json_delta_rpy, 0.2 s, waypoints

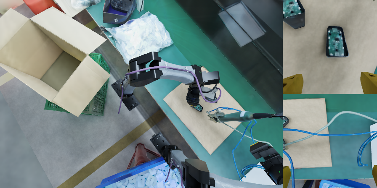R 279 -378 318, 47 -1 -88, 0 -100 1, 93. L 310 -68 98, 7 -50 -87, -86 -47 21, 64. Camera -19 10 857, 12 16 -98, 80 -59 0

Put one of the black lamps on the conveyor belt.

{"left": {"position": {"x": -5.1, "y": -7.3, "z": -2.1}, "rotation": {"roll": -1.7, "pitch": 0.8, "yaw": -2.2}, "grip": 0.68}}
